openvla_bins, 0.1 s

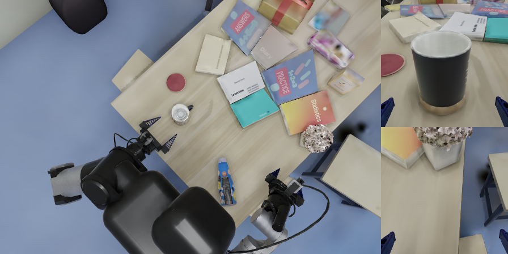R 407 211 1284, 49 -52 70, 78 62 -9, 103. L -101 -1 1363, 73 -63 26, 67 73 -11, 103. Camera 1423, 0 -14 -99

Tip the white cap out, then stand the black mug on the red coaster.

128 128 128 128 128 128 255 140 117 133 128 128 128 255
